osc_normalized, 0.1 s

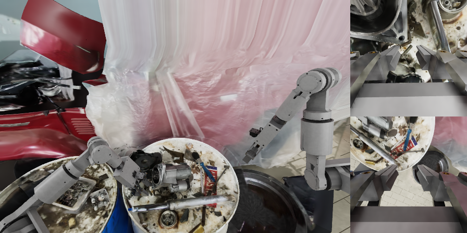R 557 -290 269, 15 16 -98, 71 -70 0, 41. L 547 146 47, 5 -42 -90, -98 14 -12, 34. Base. Camera 102 2 786, 82 1 -58, 1 -100 -1

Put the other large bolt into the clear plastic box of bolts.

[0.000, 0.000, 0.000, 0.000, 0.000, 0.000, -0.09, 0.000, -0.003, -0.007, 0.000, 0.000, 0.000, 0.05, 0.000, 0.000, 0.000]
